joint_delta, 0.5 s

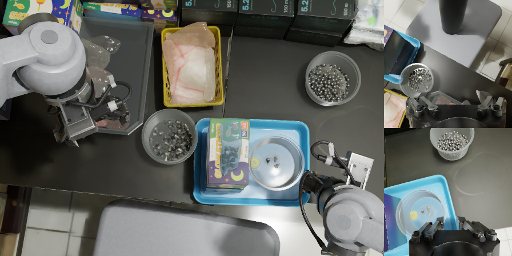R joints 4 20 -85 125 118 -3 49, 317 -225 104, 32 8 -95, -8 -99 -11, 24. L joints -38 -30 87 -118 -6 -4 70, 305 193 238, -18 -11 -98, -54 84 0, 87. Camera 157 -4 1268, 18 3 -98, 17 -98 0

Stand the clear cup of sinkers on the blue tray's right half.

R492404536541482440477501 L500500500500500500500501
